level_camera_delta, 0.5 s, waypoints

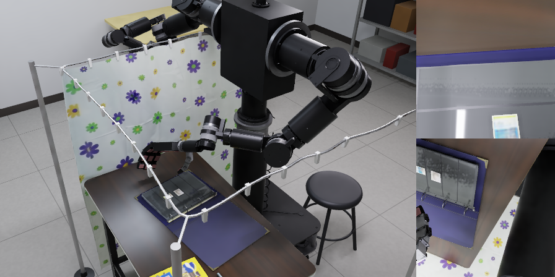R -249 1035 2069, 0 100 3, 97 1 -25, 117, tips -37 85 167, 68 210 227, 66 238 202, 64 257 169. L -167 1243 1548, 21 85 49, 95 -30 11, 117, tips -31 -93 163, 54 -218 211, 48 -244 186, 45 -261 153. Camera 1386, 0 56 83, 100 0 0

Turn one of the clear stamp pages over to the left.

Rt500500500i499500500m500500500r500500500 L486559461482490512499t500500499i499500500m499500500r499500500
